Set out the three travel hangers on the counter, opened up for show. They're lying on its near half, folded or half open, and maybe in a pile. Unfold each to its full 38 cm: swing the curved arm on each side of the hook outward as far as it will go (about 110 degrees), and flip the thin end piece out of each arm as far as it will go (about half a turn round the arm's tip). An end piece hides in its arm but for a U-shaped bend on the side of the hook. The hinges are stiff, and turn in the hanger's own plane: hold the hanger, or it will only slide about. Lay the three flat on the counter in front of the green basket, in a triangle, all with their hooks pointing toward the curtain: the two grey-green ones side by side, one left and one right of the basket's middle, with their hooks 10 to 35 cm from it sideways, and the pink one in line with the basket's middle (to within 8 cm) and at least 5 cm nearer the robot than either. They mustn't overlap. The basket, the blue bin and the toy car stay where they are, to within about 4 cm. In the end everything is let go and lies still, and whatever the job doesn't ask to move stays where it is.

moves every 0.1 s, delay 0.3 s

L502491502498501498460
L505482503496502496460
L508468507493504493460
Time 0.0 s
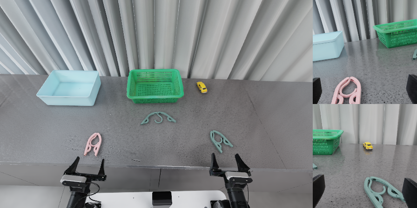C551 R580667312502502600600501498099 L434665309506501600599511494099

L512452510493505490460
L516444517492506487460
L518442522490507486464
L523442532487507484480
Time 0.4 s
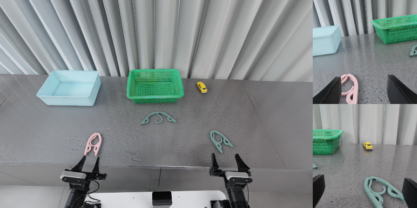C551 R580667312502502600600501498099 L435663310508509599599507491044

L527444538485506484500
L534450548483505483500
L538455554481504483500
L543466561480502486500
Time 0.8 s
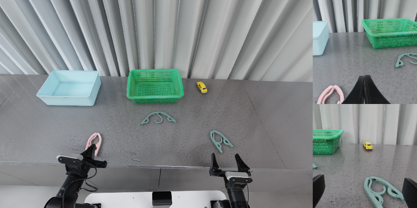C551 R580667312502502600600501498099 L441647318517522596599492485000

L548474564479502487500
L555489565478501487500
L558500565477500489500
L561511559478498490500
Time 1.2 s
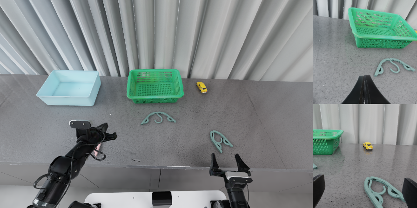C551 R580667312502502600600501498099 L454638337525543587595473486000

L563519554479497491500
L563529544480496493500
L561534537481496495500
L555535526483495496500
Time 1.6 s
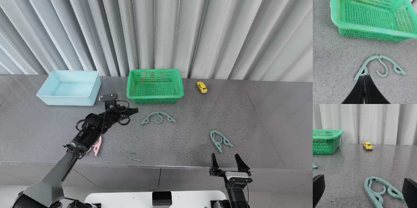C551 R580667312502502600600501498099 L473647361529566570592462497000

L550534520484495497500
L543529511487495498500
L538524505489495499500
L530512500492495499500
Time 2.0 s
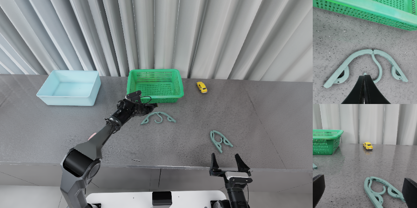C551 R580667312502502600600501498099 L494671376527582550591462513000

L524502497494496499500
L513481496499497498500
L505468495502499498500
L500467493
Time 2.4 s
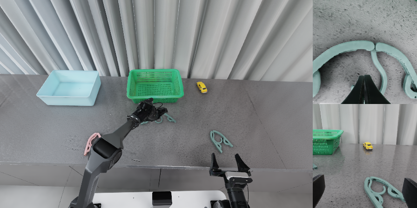C551 R580667312502502600600501498099 L506694379523591536591467525000

L500467492
L499468492
L499468492
L499469493
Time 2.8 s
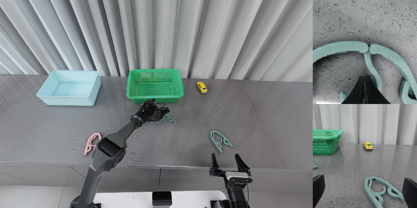C551 R580667312502502600600501498099 L508695381523591535590467527000

L500471496503500498500
L500475500504499498500
L500483502503499498500
L500493502
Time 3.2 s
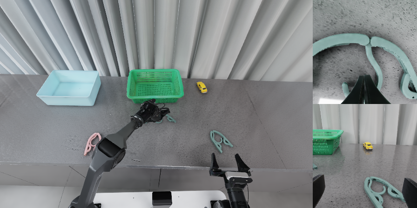C551 R580667312502502600600501498099 L508693378522592534591469527000

hold
hold
hold
L500507500499500501500
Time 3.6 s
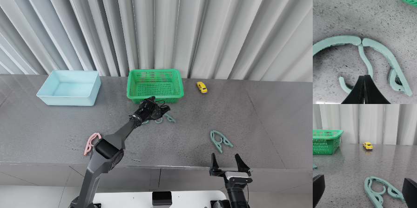C551 R580667312502502600600501498099 L508688378523590536590466526000

L500513500497500502500
L500518500497500502500
L499522500497500502500
L499522499
L499521500
L499519494498499501500
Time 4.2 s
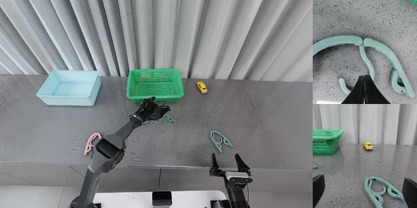C551 R580667312502502600600501498099 L508689378522591535591467527000

L497517488496498501500
L495514478494496502500
L493509471493495502500
L489510461491494503500
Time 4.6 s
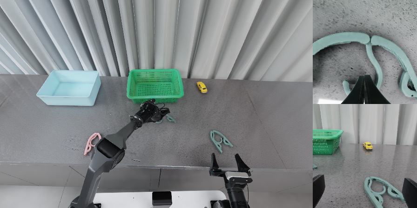C551 R580667312502502600600501498099 L508694377521592533591469528000

L486512456490493504500
L481512451488492504500
L478513447487492505500
L473514444487491506500
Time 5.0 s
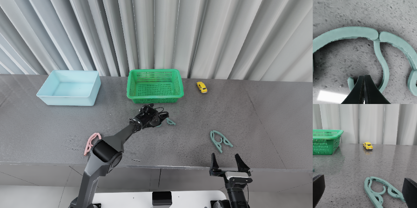C551 R580667312502502600600501498099 L505695368518594529589472535000

L470515441486491507500
L467515441486491507500
L465515442486491507500
L465514446487492508500
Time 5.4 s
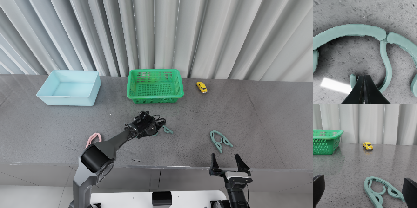C551 R580667312502502600600501498099 L499695353513597521586479546000

L466513448487492508500
L471511455487494507500
L473510460488495507500
L481512471490496506500
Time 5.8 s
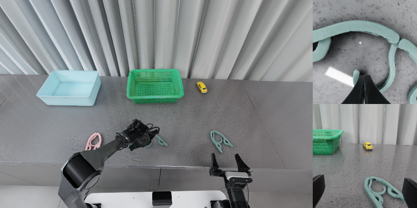C551 R580667312502502600600501498099 L490694337508599514582485555000

L488514480491497506500
L492516486492498505500
L493517487492499505500
L493517488492499505500
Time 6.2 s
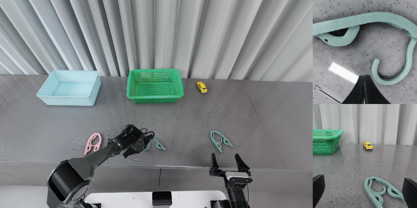C551 R580667312502502600600501498099 L484692329506599511580489559000

L493517488492500505500
L494515490493500505500
L496511493495500504500
L498507496497500502500
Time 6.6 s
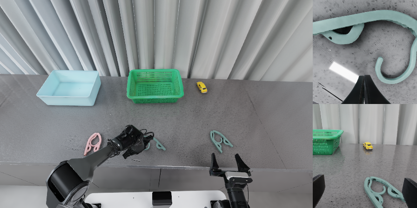C551 R580667312502502600600501498099 L483693328505599510580490560000

L499503498
hold
hold
hold
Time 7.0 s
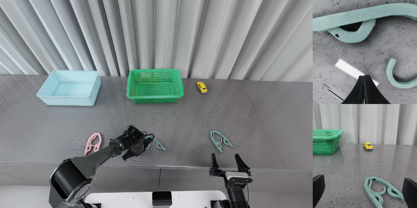C551 R580667312502502600600501498099 L482696326502600505580496560000

L504486503500498500525
L508472507500495499525
L521470518502489497517
L531475527503484495500
L541485536504478493500
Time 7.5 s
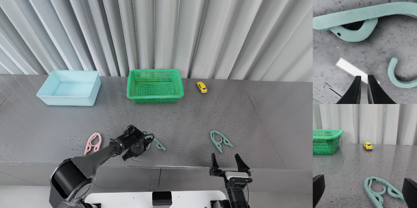C551 R580667312502502600600501498099 L482695326501600504579497561015

L547491541505475492500
L542498537504477493500
L535502531503481494500
L520499519502489496500
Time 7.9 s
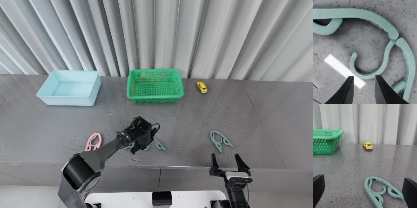C551 R580667312502502600600501498099 L492689335504600507567493574024

L510494510503495497500
L504489505503498497500
L504487504504499497500
L503487503504500497500
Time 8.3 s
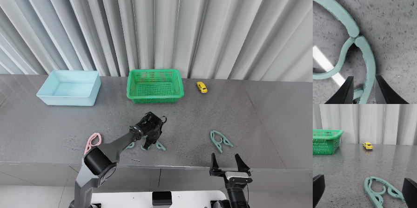C551 R580667312502502600600501498099 L502693343505600508551490586024

L503486504504500497500
L503488503503500497500
L503489503503500498500
L502493502
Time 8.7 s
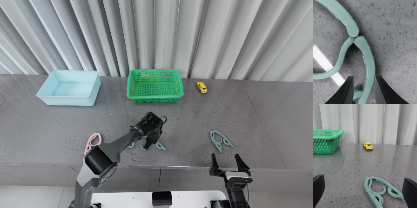C551 R580667312502502600600501498099 L502693344505600508550490586024

L501496502
hold
hold
hold
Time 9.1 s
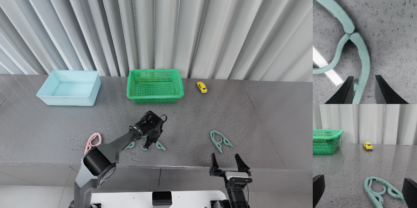C551 R580667312502502600600501498099 L503690344507599510550487586024

hold
L497502503499498500500
L494504506499495500500
L491508508498493500500
L490512509497492501500
L491513508497494501500
L494513504497496501500
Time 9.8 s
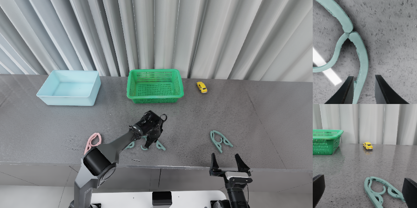C551 R580667312502502600600501498099 L503690345508599511548487587024

L497513502498498502500
L498514501497499502500
L498517501496499502500
L498517501496499503500
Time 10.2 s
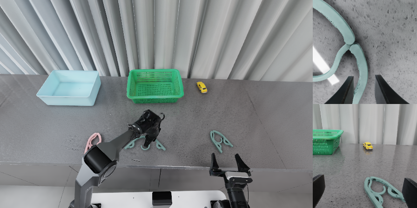C551 R580667312502502600600501498099 L501692346506599510543489589024

L498513501497500502500
L498508501
L498506501
L498505501
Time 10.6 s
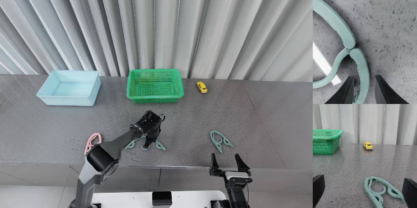C551 R580667312502502600600501498099 L501696347504600507543491590024

L498505501
L498506500
L498505500
L498505500
L498505500
L498504500
L498504500
L499504500
L497504495499499501489
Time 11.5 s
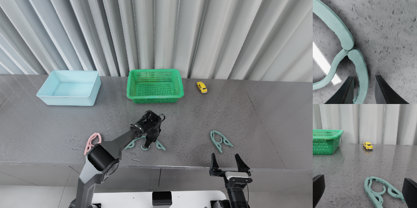C551 R580667312502502600600501498099 L501696347505600507543492590024

L495505491498499502489
L491506482496500503493
L487507475495500504500
L485506470494500505500
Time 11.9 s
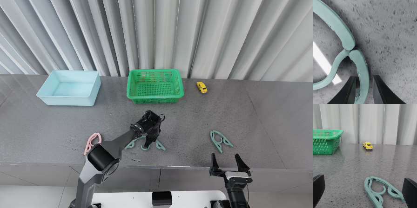C551 R580667312502502600600501498099 L500696347504600506543492590017

L484505467494499506500
L488504472495499505500
L491503477496499504500
L494502483496500503487
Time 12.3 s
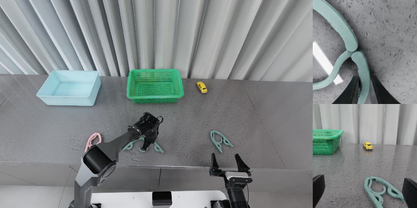C551 R580667312502502600600501498099 L497696343504600506543493590013

L496502486497500503487
L497502488497500503489
L497503488497500503489
L497503488497500503489
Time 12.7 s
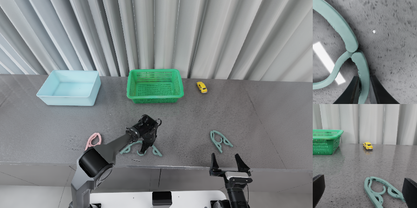C551 R580667312502502600600501498099 L495696339502600504542496590012

L497502488497500503490
L497502490497500503490
L496498488498500502490
L496493488
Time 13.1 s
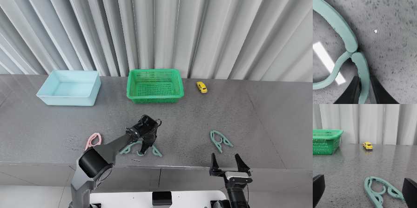C551 R580667312502502600600501498099 L495696339502600504542496591011

L495489488500500500490
L496485491502500499490
L497486495
L500487500503500498490
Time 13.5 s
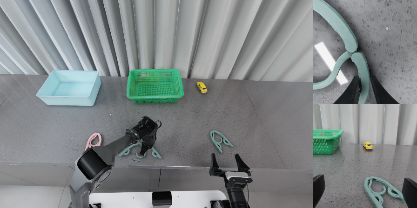C551 R580667312502502600600501498099 L494696336500600502542498591011

L502490503502500498490
L502492504
L502492504
L502492504
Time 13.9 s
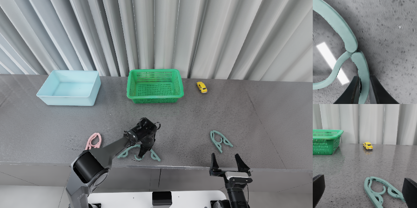C551 R580667312502502600600501498099 L493694333500600501543499590011

L502492504
L501493503
L500495502
L499498501
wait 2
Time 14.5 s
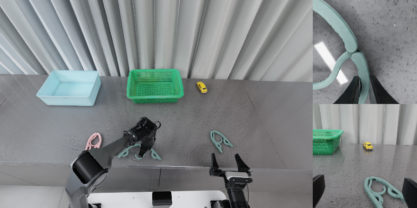C551 R580667312502502600600501498099 L494693333501600503543497590011

hold
L500498499501506500490
L500497498501512500490
L501498498501521501490
L501500497501527502490
L501502496501534503490
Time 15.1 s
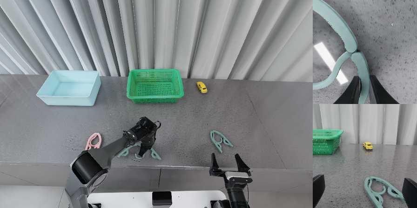C551 R580667312502502600600501498099 L494692334502600503545496589011

L502502495501539503490
L502502494501545504490
L503502493501549504490
R498497502497499505460 L503503493501553504490
